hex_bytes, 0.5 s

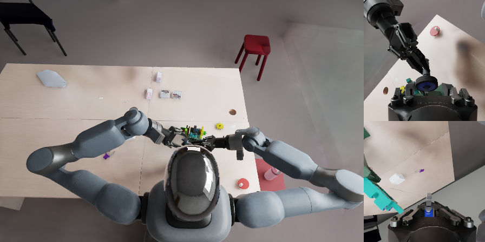R 57 940 438, -92 37 12, -29 -45 -84, 15. L 16 925 447, 63 77 11, -54 54 -64, 55. Camera 1247, 1 85 52, 100 -1 0

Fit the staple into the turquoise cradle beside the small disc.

800800800800800800FFF6E0A165EE91583F6779FF
